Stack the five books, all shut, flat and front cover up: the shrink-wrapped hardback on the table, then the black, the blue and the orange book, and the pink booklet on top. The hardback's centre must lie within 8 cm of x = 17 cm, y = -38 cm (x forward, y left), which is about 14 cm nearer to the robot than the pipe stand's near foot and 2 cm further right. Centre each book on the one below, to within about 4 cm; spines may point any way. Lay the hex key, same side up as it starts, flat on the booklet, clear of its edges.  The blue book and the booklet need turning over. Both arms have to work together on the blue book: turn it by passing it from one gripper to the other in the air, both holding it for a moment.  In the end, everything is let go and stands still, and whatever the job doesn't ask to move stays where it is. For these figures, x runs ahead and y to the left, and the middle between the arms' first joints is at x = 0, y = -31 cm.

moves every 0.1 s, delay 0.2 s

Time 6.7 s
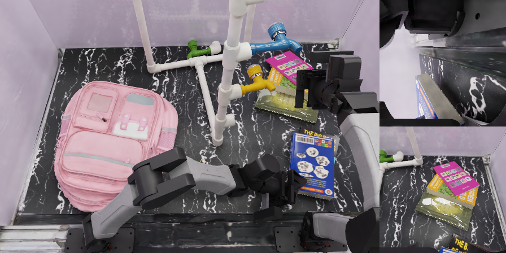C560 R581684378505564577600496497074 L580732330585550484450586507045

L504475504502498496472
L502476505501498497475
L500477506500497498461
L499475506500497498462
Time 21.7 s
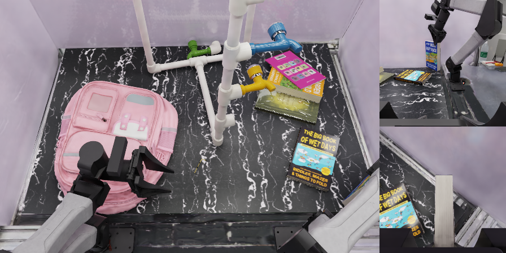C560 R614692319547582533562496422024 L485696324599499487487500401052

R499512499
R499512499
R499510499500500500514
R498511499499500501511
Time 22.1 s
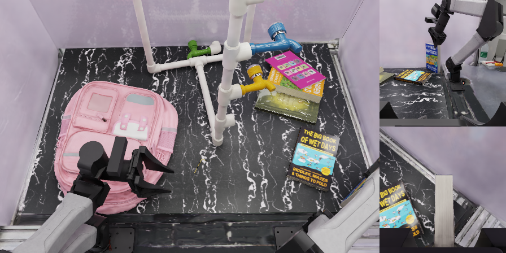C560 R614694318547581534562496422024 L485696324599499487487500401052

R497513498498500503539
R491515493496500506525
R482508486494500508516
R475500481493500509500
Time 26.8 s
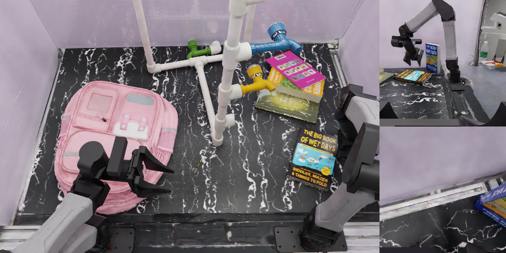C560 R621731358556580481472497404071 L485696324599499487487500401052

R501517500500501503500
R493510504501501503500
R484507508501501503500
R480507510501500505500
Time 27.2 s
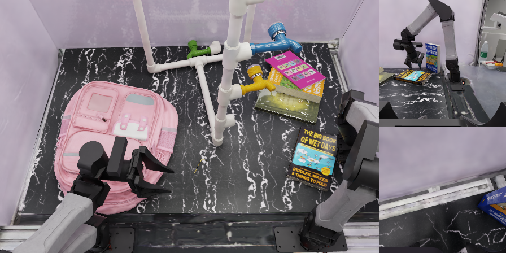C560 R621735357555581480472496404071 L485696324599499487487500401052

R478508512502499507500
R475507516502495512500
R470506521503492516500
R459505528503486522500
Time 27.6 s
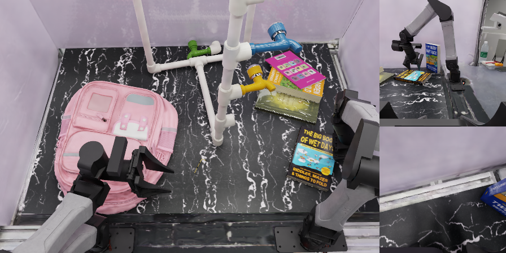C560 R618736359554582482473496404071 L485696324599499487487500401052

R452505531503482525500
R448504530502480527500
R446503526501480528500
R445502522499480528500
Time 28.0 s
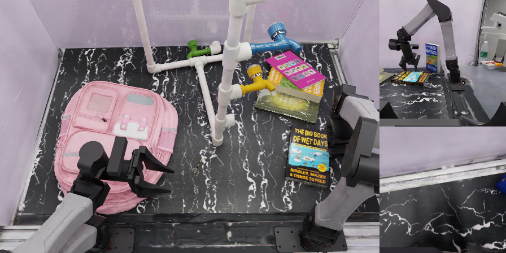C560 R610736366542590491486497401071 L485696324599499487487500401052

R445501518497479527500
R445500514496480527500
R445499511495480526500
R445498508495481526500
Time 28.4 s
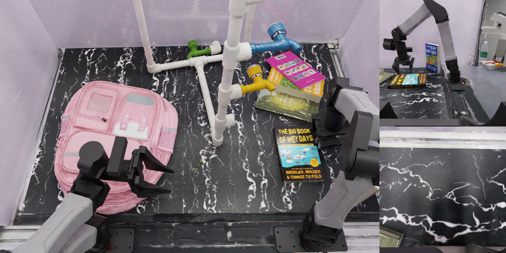C560 R598736373523597497506495400071 L485696324599499487487500401052

R446498507494482525500
R456498505495486520500
R466498504496490516500
R478498502497494510500
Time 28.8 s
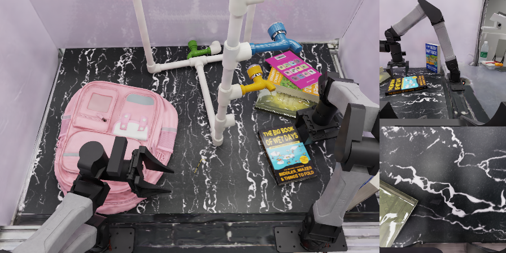C560 R586736376505600495524494403071 L485696324599499487487500401052

R486499502498497506500
R497499503498499503500
R506499503498499500500
R508489503497499501500
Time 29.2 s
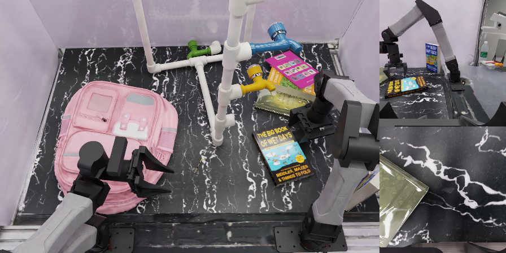C560 R584736377502600495528495404071 L485696324599499487487500401052

R509479502497500502500
R509473503498499501500
R507472504500498501500
R507481497500495501500
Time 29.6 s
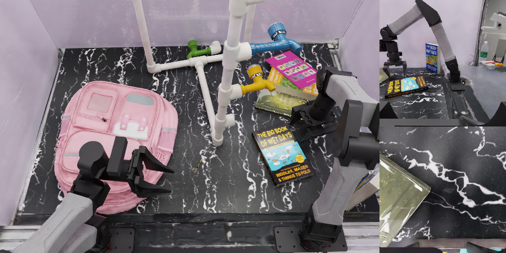C560 R586731378501600494529494405071 L485696324599499487487500401052

R509489492500493501500
R511493489500493501500
R511494490501494500500
R508494491501494500500
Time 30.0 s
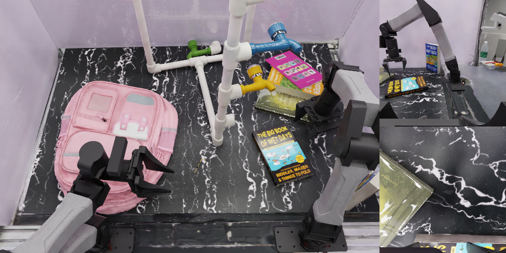C560 R589729377501600493534493406071 L485696324599499487487500401052

R506494493502496500500
R506494494
R507494493
R506494496502500500500
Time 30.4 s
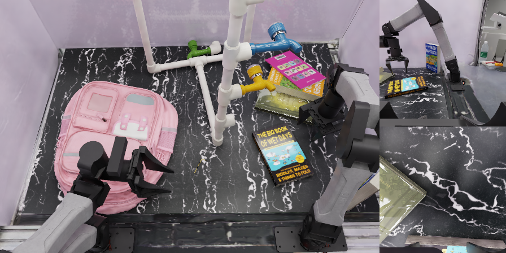C560 R590729374501600492539493408071 L485696324599499487487500401052

R504494500
R502494502
R501494502
R501494502
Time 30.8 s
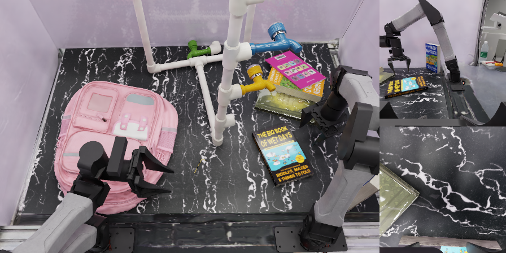C560 R592729372501600492539492408071 L485696324599499487487500401052

R501494502
R501495502
R501496502
R501499501
hold
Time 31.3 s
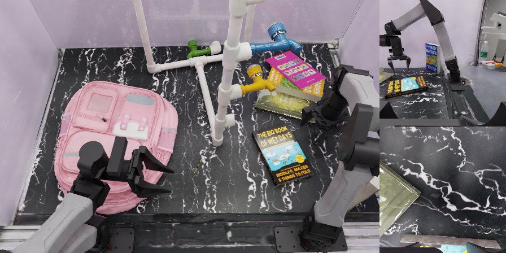C560 R592727372501600494539494408071 L485696324599499487487500401052

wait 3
R495500502
R490500502502500500500
R491510503
R493521503502500500500
R494526502
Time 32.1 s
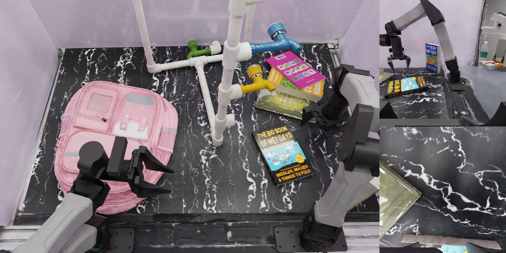C560 R592728373502600495539495408071 L485696324599499487487500401052

R495526501499500501500
R495521501
R495518501498501501500
R486516496497501501500
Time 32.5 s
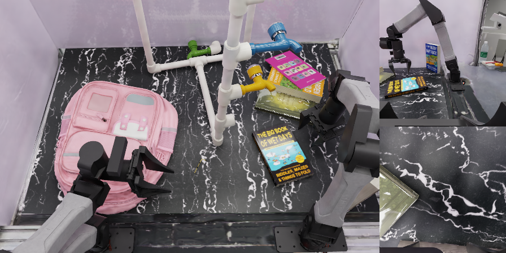C560 R592732373502600497539497408071 L485696324599499487487500401052

R478514491496501502500
R475512489495500503500
R477506491495500504500
R476502495497497505500
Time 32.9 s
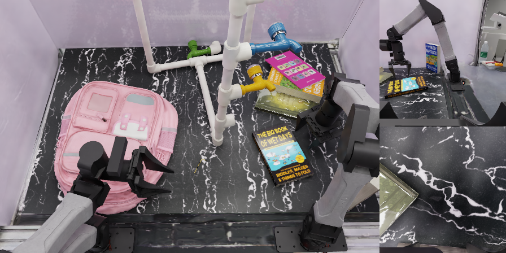C560 R587736371502600495540495408071 L485696324599499487487500401052

R470501495497494505500
R460501495497488505500
R455501494496485504500
R454501492496484504500
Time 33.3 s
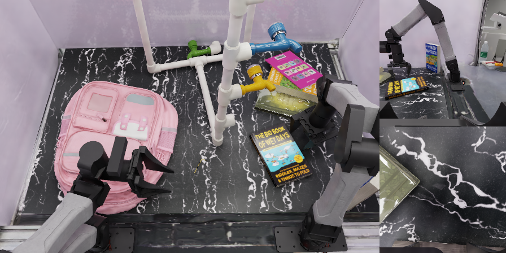C560 R582736371501600495545495411071 L485696324599499487487500401052

R455501491496483503500
R457502490496483503500
R458502488496482502500
R466502488496486502500
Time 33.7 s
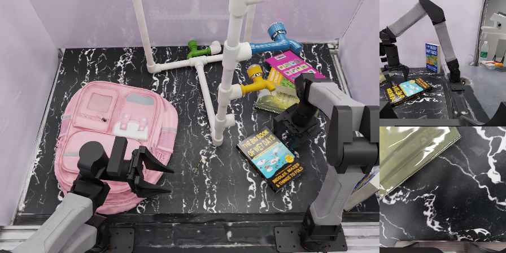C560 R569736370501600496560496420071 L485696324599499487487500401052

R473502489495489502500
R484502492495494502500
R491503494496497501500
R500502499497498499500
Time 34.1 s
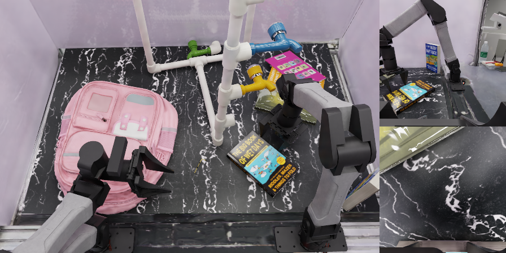C560 R561736369502600496569496428071 L485696324599499487487500401052

R506502504498498497500
R508492504497498498500
R509483503495499498500
R507479505496502499500
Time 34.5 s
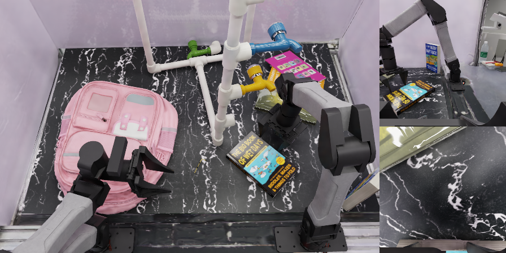C560 R562734369502600497570496429071 L485696324599499487487500401052

R505478505497504499500
R510478528505517499484
R517476551513531500484
R527469569519541501473
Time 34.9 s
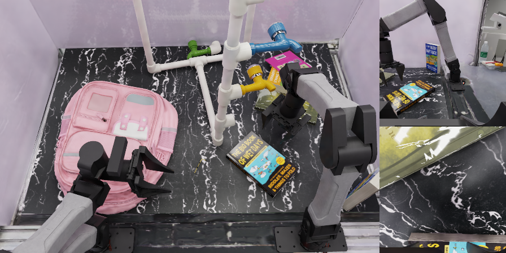C560 R563726374502600499568498427062 L485696324599499487487500401052

R533466576522544503489
R537462576524544504470
R540460575525544505490
R545462577527545506478
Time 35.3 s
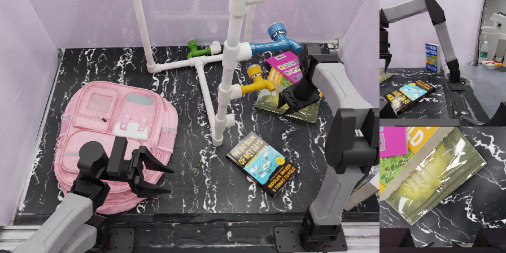C560 R573714394503598521533519408028 L485696324599499487487500401052

R549463580529546507500
R546490581527544506490
R542517582525542506500
R526547557512529505500
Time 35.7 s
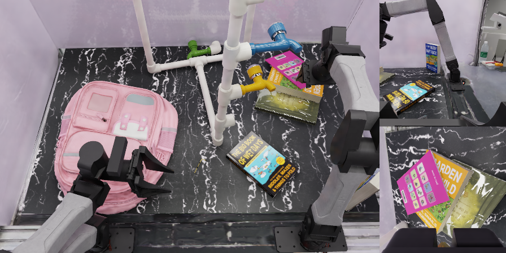C560 R587701416513588546492548412000 L485696324599499487487500401052

R514564530502518504500
R506551510498510503500
R502531505498506501500
R502514507500504500500
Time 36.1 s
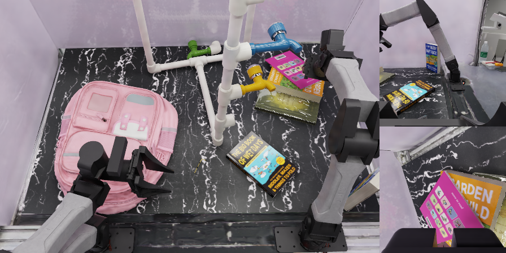C560 R593714427521585549471553420000 L485696324599499487487500401052

R501510508
R501512505
R500513504
R500513503
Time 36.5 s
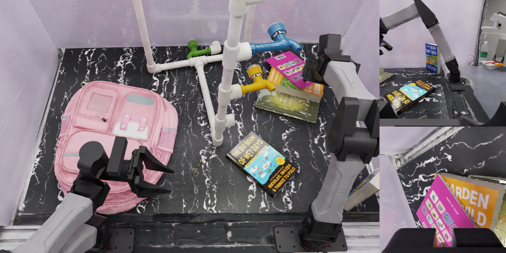C560 R594715428522584550469555422000 L485696324599499487487500401052

R499510502
R498505501
R498499502
R498496501
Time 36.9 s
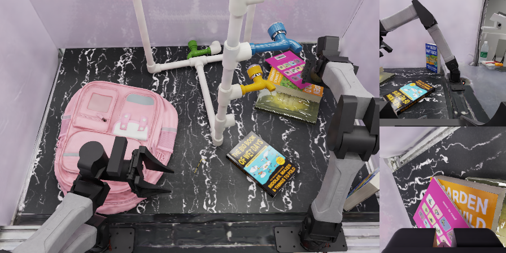C560 R594719428523585548468553421000 L485696324599499487487500401052

R498496501
R499497501
R499497501
hold
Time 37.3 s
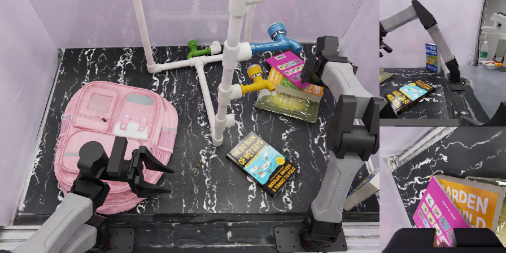C560 R594718429523585548468553422000 L485696324599499487487500401052

hold
hold
hold
hold
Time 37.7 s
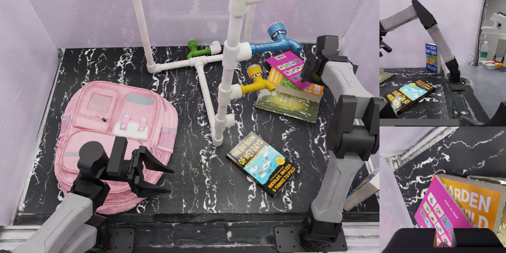C560 R594718429523584549468554422000 L485696324599499487487500401052

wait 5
R502509500501500500500
R503518500502500500500
R503523498
R502527495499500500500
R501525491496499501500
R500524488493499501500
R499528485491499501500
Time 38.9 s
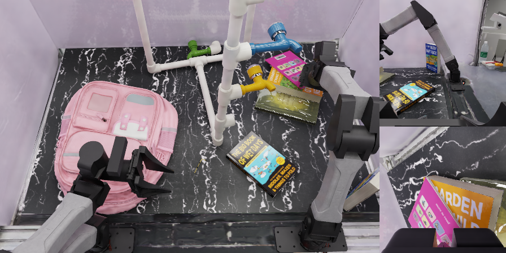C560 R594723428523585548468553422000 L485696324599499487487500401052

R498534481489499502500
R497530478491499501500
R495524476493499501500
R493522471493499501500
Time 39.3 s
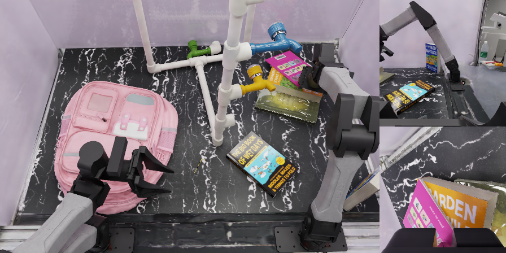C560 R593726427523586546468551420000 L485696324599499487487500401052

R492522466492499501500
R490522462490499501500
R489522459489498501500
R489520461489498501500
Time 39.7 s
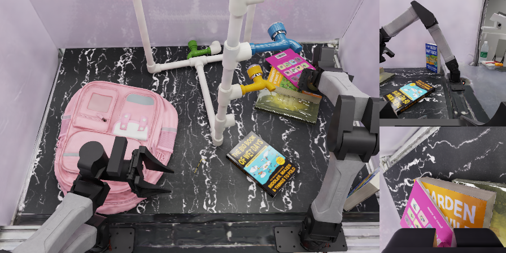C560 R593726425523584549467554422000 L485696324599499487487500401052

R489520460489498501500
R489519460490498501500
R489519460490498501500
R490519461490499500500
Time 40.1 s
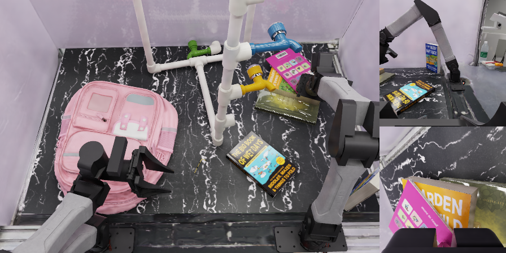C560 R591726420523585548467553422000 L485696324599499487487500401052

R490518463491499500500
R493511473494499500500
R497505483497499500500
R499497489498500500500
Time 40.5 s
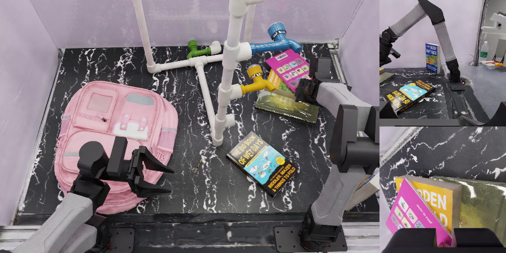C560 R588726415523585548467553422000 L485696324599499487487500401052

R500489492499500500500
R500482491
R500475490498500500500
R500465496501500500500
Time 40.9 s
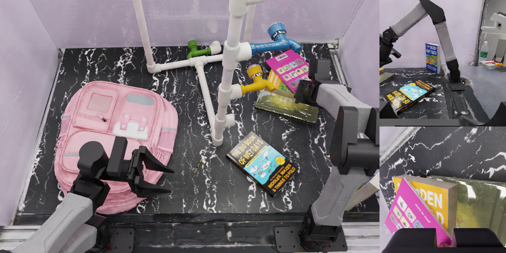C560 R588726413523585547467552421000 L485696324599499487487500401052

R500458500503499500500
R500467500503499500500
R500478497
R500488495
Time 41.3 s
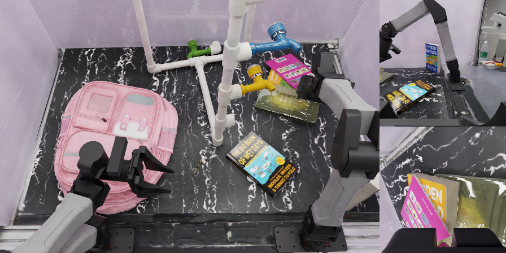C560 R588717414523585548467553422000 L485696324599499487487500401052

R500492494
R500491496
R500490497
R500490498
